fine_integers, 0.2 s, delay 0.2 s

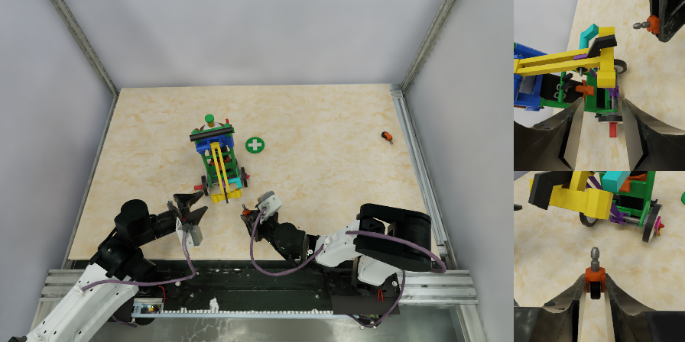R 176 19 102, 73 67 -15, 65 -74 -17, 17. L 186 134 168, 49 -84 -22, -62 -16 -77, 42. Camera -158 -46 946, 49 4 -87, 1 -100 -4
17648,1851,10202,-19404,-5659,-15609,1738,18585,13423,16811,13406,-19780,19078,4171

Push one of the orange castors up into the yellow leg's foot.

18577,3370,11203,-18946,-3545,-15462,252,18520,13364,16665,13419,-19796,18983,4210
